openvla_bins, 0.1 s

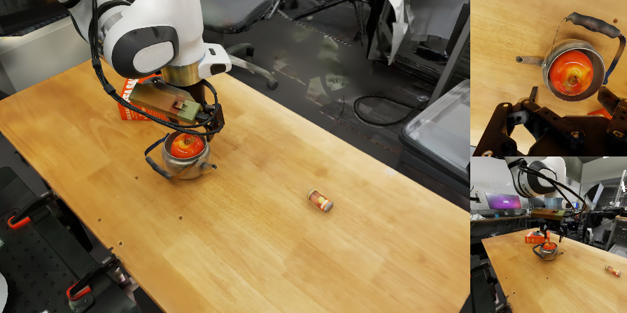R -94 -51 854, 1 65 76, -90 -33 30, 82. Camera 701, 0 -68 -74

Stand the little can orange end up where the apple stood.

137 132 125 132 123 123 255
